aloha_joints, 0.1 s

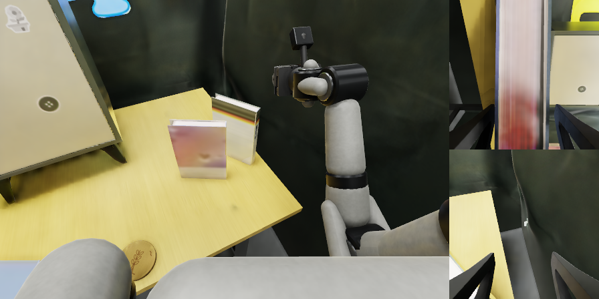R joints -5 -3 -10 -135 1 75 1, 618 -100 320, 89 16 -42, 17 -98 1, 52. L joints 42 10 92 -69 67 73 -69, 29 544 21, 90 43 -1, 1 0 100, 56. Torso joints 640. Base. Camera 63 60 614, 70 0 -72, 0 -100 0
[0.739, 0.169, 1.597, -1.211, 1.168, 1.268, -1.203, 0.62, -0.095, -0.044, -0.170, -2.349, 0.010, 1.317, 0.020, 0.58, 0.640, 0.000, 0.000, 0.000]

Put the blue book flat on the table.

[0.739, 0.169, 1.599, -1.211, 1.168, 1.267, -1.206, 0.69, -0.095, -0.044, -0.170, -2.349, 0.010, 1.317, 0.020, 0.59, 0.640, 0.000, 0.000, 0.000]
